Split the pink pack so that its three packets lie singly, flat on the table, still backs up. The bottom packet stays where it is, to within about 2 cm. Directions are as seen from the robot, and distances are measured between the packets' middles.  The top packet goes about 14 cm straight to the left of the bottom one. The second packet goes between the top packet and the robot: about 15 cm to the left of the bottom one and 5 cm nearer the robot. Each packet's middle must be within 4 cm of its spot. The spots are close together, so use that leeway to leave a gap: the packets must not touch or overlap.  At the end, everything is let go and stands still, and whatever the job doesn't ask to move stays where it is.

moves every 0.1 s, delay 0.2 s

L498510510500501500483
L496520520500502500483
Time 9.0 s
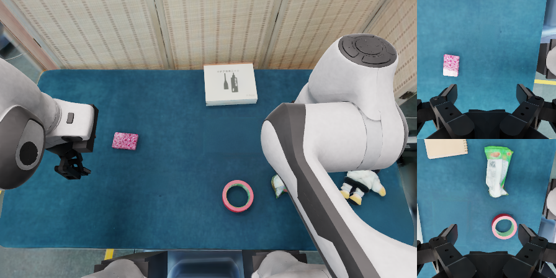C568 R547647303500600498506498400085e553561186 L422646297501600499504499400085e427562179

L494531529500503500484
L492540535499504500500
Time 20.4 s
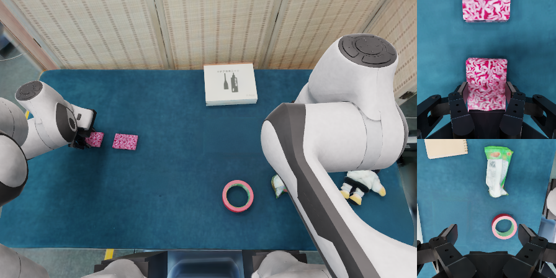C568 R547647303500600498506498400085e553561186 L381718336500600500490500401053e411571264

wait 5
L501499499500500500516
L501499499500500500516
L501499499500500500516
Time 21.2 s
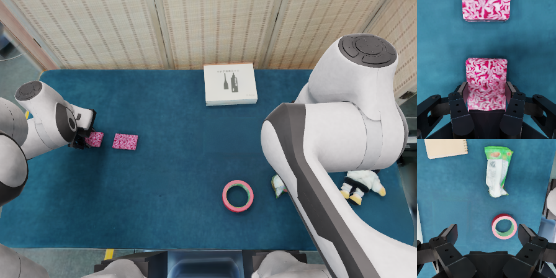C568 R547647303500600498506498400085e553561186 L382718336500600500490500401052e412571264

L501499499500500500510
L500495499
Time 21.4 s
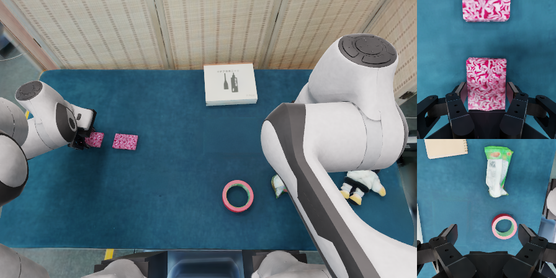C568 R547647303500600498506498400085e553561186 L382718336499600500490500401068e412571264

L500491499
L505480498
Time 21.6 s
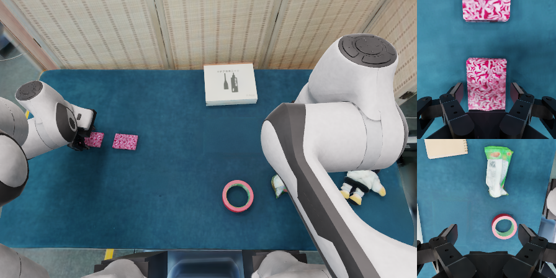C568 R547647303500600498506498400085e553561186 L382718336499600500490500401068e412571264

L510470497
L524466494
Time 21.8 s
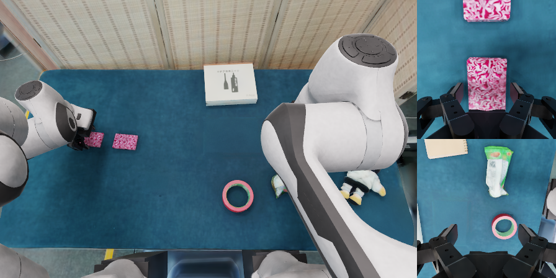C568 R547647303500600498506498400085e553561186 L381716337499600501490501401068e412571263

L536466491
L537472488
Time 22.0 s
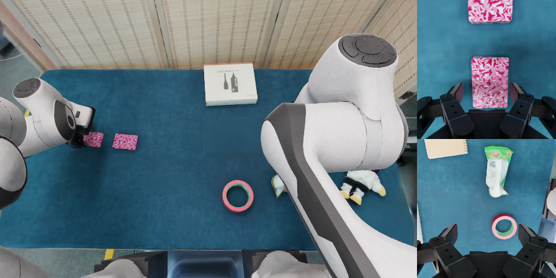C568 R547647303500600498506498400085e553561186 L383712338499600502489502401068e413569261

L542480486
L543486485
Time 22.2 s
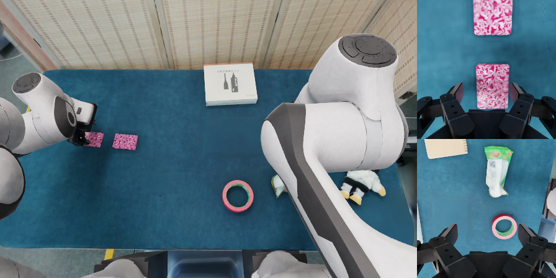C568 R547647303500600498506498400085e553561186 L389708338500600503489503401068e416566257

L538491485497499501500
L537495486497499501500
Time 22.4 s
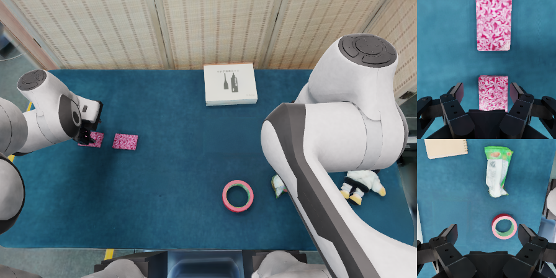C568 R547647303500600498506498400085e553561186 L395705338501600503489503401068e418564255

L533497487497499501500
L529498488497499502500
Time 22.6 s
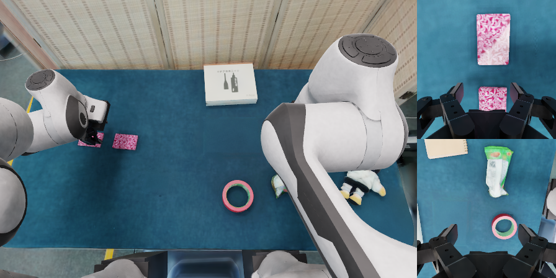C568 R547647303500600498506498400085e553561186 L403705337501600502489503401068e420563253

L524498489
L518497490
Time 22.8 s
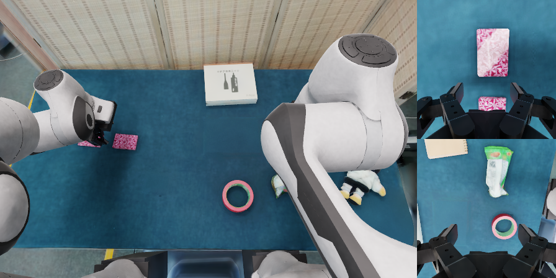C568 R547647303500600498506498400085e553561186 L407705336502600502490502401068e421563253

L513498491
L510499491
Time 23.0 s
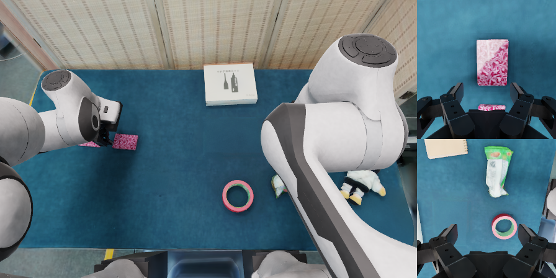C568 R547647303500600498506498400085e553561186 L410705336502600501490502401068e422563252

L508499491
L508500492
